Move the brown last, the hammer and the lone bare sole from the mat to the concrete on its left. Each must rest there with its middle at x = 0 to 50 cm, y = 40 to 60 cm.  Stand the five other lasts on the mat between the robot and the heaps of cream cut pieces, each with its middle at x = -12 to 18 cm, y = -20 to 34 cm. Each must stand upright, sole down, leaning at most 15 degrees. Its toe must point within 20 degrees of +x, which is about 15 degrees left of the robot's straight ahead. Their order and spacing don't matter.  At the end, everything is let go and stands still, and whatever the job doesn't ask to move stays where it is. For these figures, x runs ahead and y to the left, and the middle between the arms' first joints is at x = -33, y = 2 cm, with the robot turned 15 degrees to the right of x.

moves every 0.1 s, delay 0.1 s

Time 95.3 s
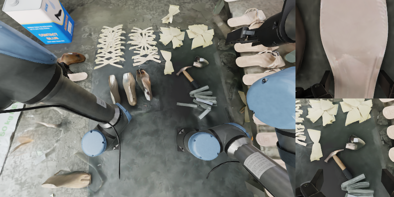C576 R580588323503589546600500494087 L359689335500600500477500597075

L500501500500499500514
L500500500500499500514
L500499500500499500514
L500499500500500500510
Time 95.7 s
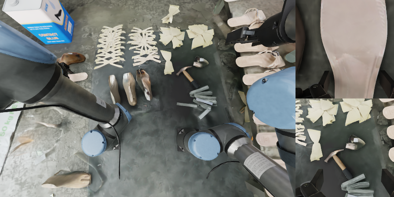C576 R580588323503589546600500494087 L359689335500600500476500597083

hold
hold
L499489499
L498479498
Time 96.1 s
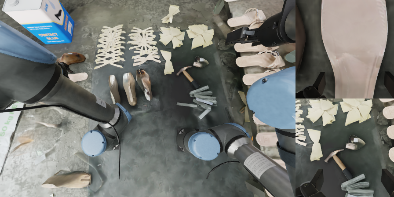C576 R580588323503589546600500494087 L359689334501600499477501597088

L491457489500499502500
L485443480499499503500
L472445460498497506500
L464458447497496508500
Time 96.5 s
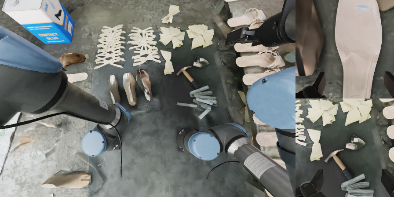C576 R580588323503589546600500494087 L354671328497600499475501597088

L457479435497495509500
L455489434497496508500
L464499446497497506500
L474500461498498504500
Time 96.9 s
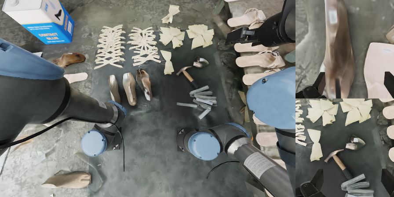C576 R580588323503589546600500494087 L340666307488599495470501595088

L489500482
L495500492
hold
hold
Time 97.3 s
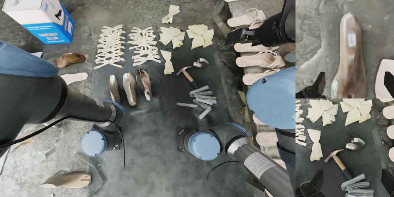C576 R580588323503589546600500494087 L335666300486599494469502595088

hold
L500507500501502499500
L499514499503503498500
L497531498504503498500
L495543497503502498500
L496543498
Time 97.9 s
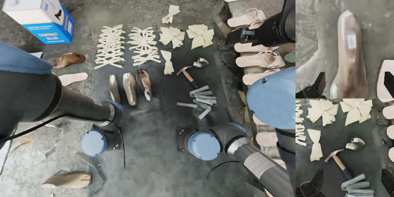C576 R580588323503589546600500494087 L334675300487599498472498596088

L497535499
L498521500500500499495
L499513499500500499495
L499504499500500500478
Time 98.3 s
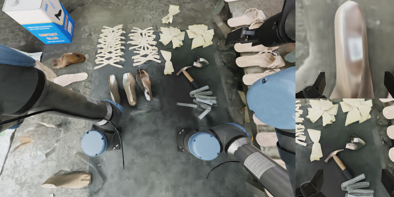C576 R580588323503589546600500494087 L333684300488599498472499596086

L499502500500500500482
L500501500500500500460
L501500500500500500460
L500498500500500500460
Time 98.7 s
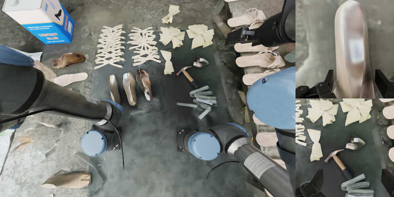C576 R580588323503589546600500494087 L333684299488599498472498596061

L500497500500500500460
L499497500500500500460
L498497501500500501460
L499498501
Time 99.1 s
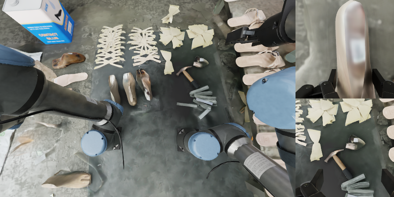C576 R580588323503589546600500494087 L333684299489599498473499596057

L499498501
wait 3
L500494500
L501488500
L511473499500495500490
L521462499500491500490
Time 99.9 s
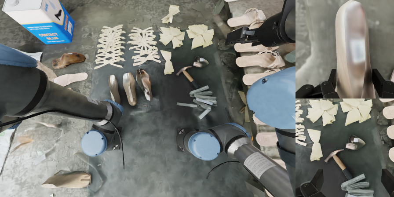C576 R580588323503589546600500494087 L334681299488599498472499596057

L543459498500478500490
L559464497500469500490
L574477496500458500490
L578486495499455500490
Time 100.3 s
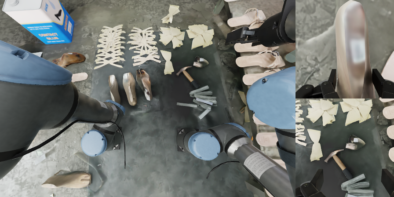C576 R580588323503589546600500494087 L353666298489599494440498580057

L583497495499451499490
L583499495499450499490
L584501495499450500490
L583500495499452500490
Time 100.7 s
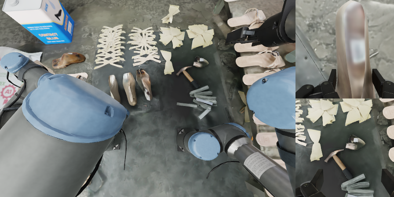C576 R580588323503589546600500494087 L383665296496599488404499528057

L577506496499458500490
L571511497500464499490
L548515498500477499490
L530514498500487499490
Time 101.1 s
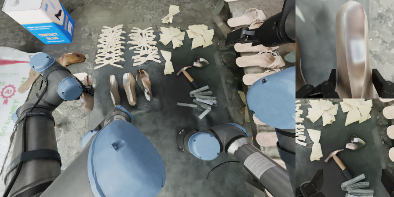C576 R580588323503589546600500494087 L409668295502599487402500481057

L510509499499496500490
L506505499
hold
hold
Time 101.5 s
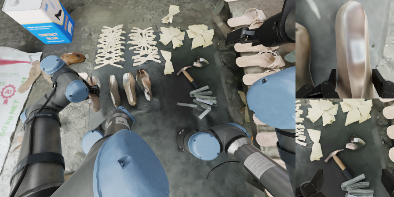C576 R580588323503589546600500494087 L412670295502599486402499478057

hold
L500506499
L500511499
L501521499500500499490
L501527499
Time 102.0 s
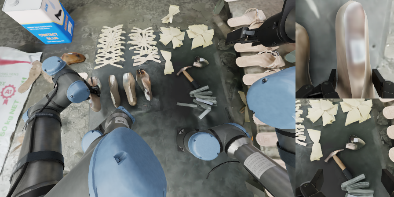C576 R580588323503589546600500494087 L412672295502599486402499478057

L502528499
L501523499
L501515499
L501510499
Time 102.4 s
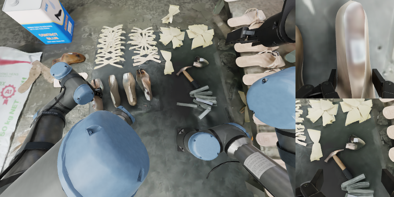C576 R580588323503589546600500494087 L412681295503599486402500478057

L501504499
L501503500
L501501500500500499520
L500500500500500499520
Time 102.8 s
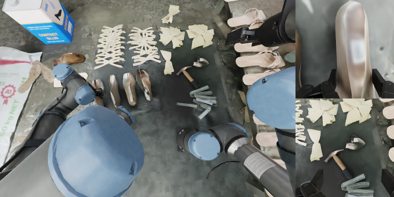C576 R580588323503589546600500494087 L412683295503599486402500478057

L500500499500500499520
L500499500500500500515
hold
hold
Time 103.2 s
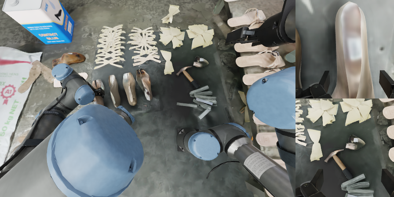C576 R580588323503589546600500494087 L412683295504599486402501478077

hold
hold
L499491500
L499481500
L491459497501499500500
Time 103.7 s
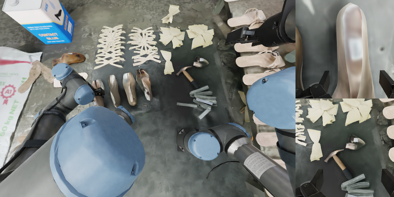C576 R580588323503589546600500494087 L412680295504599486402501478077

L485444493501497500500
L463445485502492500500
L449458478502487499500
L434478467502483499510
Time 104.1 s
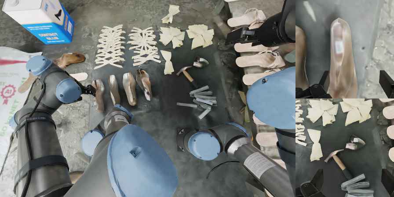C576 R580588323503589546600500494087 L404663291505599488404501472077

L433488461502481499510
L435498451503479499511
L439499445503478499500
L448500437503478500500
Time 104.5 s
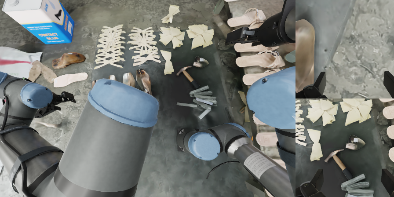C576 R580588323503589546600500494087 L377659273509599494416504446087

L453500433503477500500
L462500428504476500500
L466501426504476500500
L476500422503476500500
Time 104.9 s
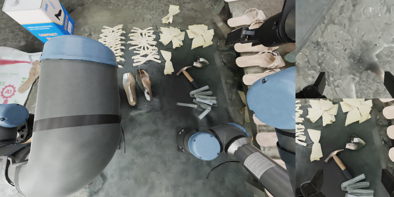C576 R580588323503589546600500494087 L363659251510599500432507427087

L481500420503476501500
L492500419503476501500
L497501418504476501500
L507500419503477501500
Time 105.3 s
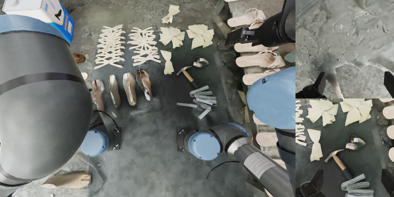C576 R580588323503589546600500494087 L357659222508599507458509410087

L513500419503477502500
L522500421502479502500
L527501422503480502500
L532506430502483501500
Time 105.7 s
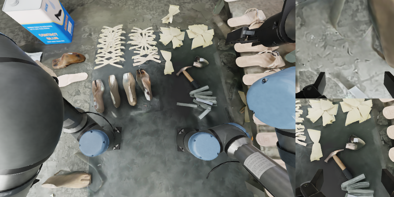C576 R580588323503589546600500494087 L363659189503599512487512402087

L534511437502484501500
L525517458501489501500
L517519475501493501500
L506513493
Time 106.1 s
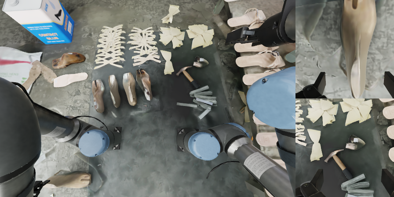C576 R580588323503589546600500494087 L373664171499599514503514401087

L503506498
hold
hold
L500508502500501499500
L501515503
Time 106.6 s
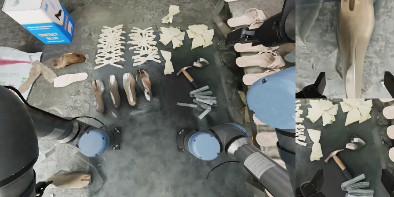C576 R580588323503589546600500494087 L373665170499599514503514401087

L502531505499501498500
L502542506
L501542506
L501534505
